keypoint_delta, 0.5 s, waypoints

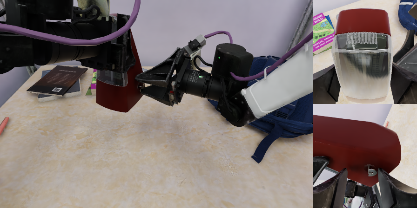R -25 260 412, -92 -1 40, 14 92 36, 49. L -85 192 417, 40 28 87, 91 1 -42, 68. Camera 464, 1 62 79, 100 -1 0

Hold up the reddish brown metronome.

R497509502500510503501501499 L500500500463501517538502483
